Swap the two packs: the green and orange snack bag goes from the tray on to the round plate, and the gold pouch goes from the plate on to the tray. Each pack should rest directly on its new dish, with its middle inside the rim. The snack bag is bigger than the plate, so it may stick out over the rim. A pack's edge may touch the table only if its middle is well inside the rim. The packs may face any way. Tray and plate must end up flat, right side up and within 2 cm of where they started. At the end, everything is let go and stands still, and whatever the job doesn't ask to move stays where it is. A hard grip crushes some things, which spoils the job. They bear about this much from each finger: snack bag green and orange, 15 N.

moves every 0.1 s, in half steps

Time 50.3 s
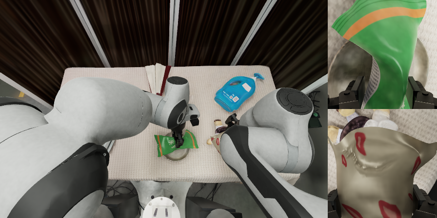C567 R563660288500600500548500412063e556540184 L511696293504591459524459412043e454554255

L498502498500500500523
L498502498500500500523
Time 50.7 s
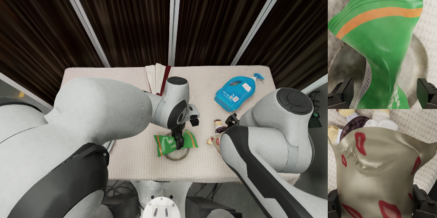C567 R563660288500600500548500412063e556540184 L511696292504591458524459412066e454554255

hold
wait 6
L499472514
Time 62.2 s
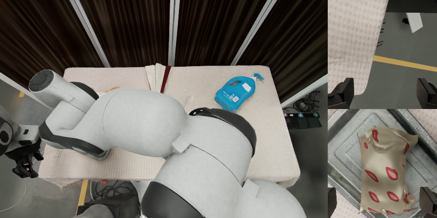C567 R418675310500600502545502411085e513566253 L375675261504591458525459412066e422537214

R509488487
R509506487494496499500
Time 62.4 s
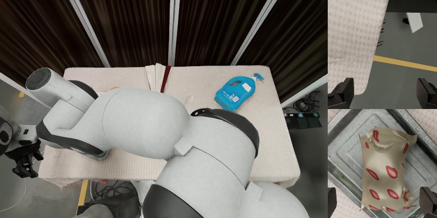C567 R418674310500600502546502411085e513565253 L375675261504591458525459412066e422537214

R507508487494496499500
R505506486496496502500
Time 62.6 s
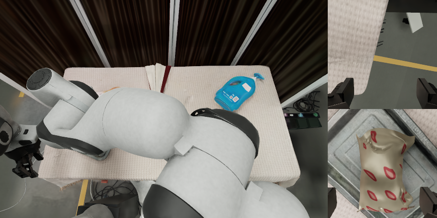C567 R418674309501600501546501411085e513565253 L375675261504591458525459412066e422537214

R505504490
R503502494
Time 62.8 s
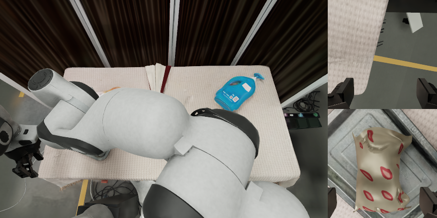C567 R419675308501600500547499412085e513565253 L375675261504591458525459412066e422537214

hold
R500496500
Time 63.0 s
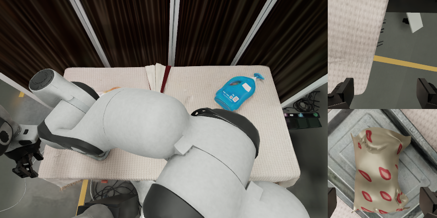C567 R419675308501600499547499412085e513565253 L375675261504591458525459412066e422537214

R498496500
R500496500
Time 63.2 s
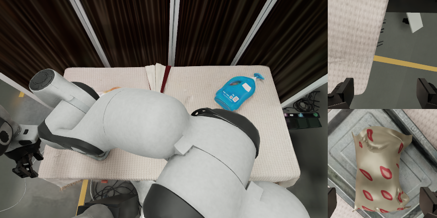C567 R419675308500600500547500412085e513565253 L375675261504591458525459412066e422537214

R502496500
R502496500
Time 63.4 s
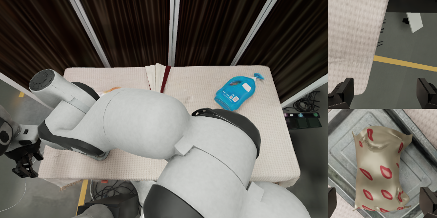C567 R419675308500600500547500412085e513565252 L375675261504591458525459412066e422537214

hold
hold
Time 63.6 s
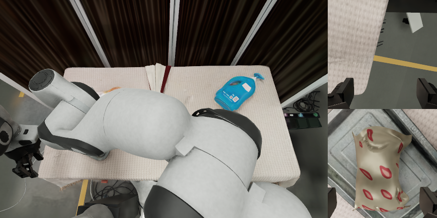C567 R419675308500600500547500412085e514564252 L375675261504591458525459412066e422537214

hold
hold
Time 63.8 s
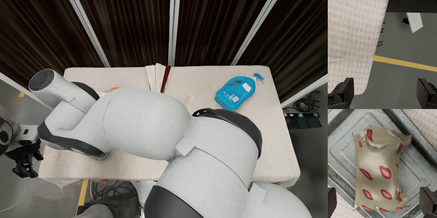C567 R419675308500600500547500412085e514564252 L375675261504591458525459412066e422537214

hold
hold
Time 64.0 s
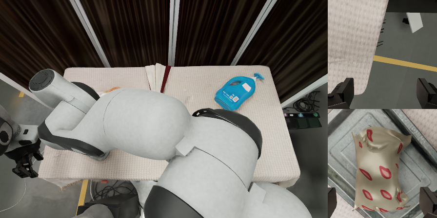C567 R419675308500600500547500412085e514564252 L375675261504591458525459412066e422537214

hold
hold
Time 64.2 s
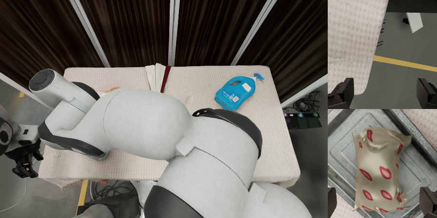C567 R419675308500600500547500412085e514564252 L375675261504591458525459412066e422537214

hold
hold
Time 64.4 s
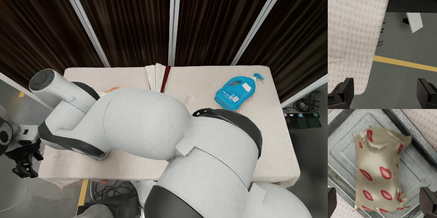C567 R419675308500600500547500412085e514564252 L375675261504591458525459412066e422537214

hold
hold
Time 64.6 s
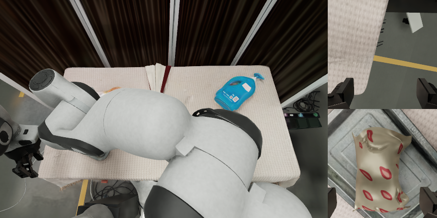C567 R419675308500600500547500412085e514564252 L375675261504591458525459412066e422537214

hold
hold
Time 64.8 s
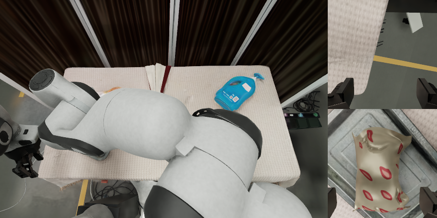C567 R419675308500600500547500412085e514564252 L375675261504591458525459412066e422537214

done
